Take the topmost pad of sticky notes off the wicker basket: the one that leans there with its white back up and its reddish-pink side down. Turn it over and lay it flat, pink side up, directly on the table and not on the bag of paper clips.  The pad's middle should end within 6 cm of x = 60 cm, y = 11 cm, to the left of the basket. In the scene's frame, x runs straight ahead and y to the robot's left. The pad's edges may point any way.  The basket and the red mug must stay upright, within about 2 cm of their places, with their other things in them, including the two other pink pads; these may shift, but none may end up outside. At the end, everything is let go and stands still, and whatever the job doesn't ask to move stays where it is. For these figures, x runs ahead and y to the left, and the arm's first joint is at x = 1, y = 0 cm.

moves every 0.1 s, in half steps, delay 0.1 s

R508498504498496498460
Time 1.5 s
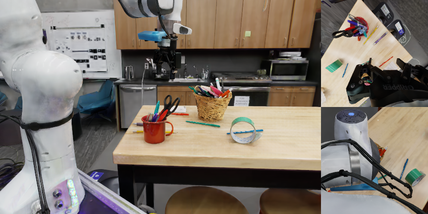C515 R504527452492599508442489580089e429430363

R516498506498490494460
R540494517494478486460
R561490528491464478460
R589486542487450468460
R607486555483440462468
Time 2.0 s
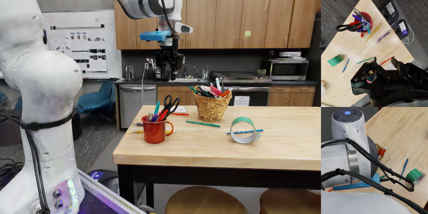C515 R510526454500600505431497572049e431430366

R620488563481432457477
R626488568479430457487
R628492568479428457500
R630492568479428457500
R630498566479426457500
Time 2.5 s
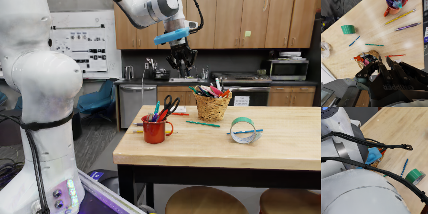C515 R531524463528596499411526536027e438431375

R630500564479426455500
R632508558479428455500
R635514554479428455500
R621522545481436461500
R607528539483442466500
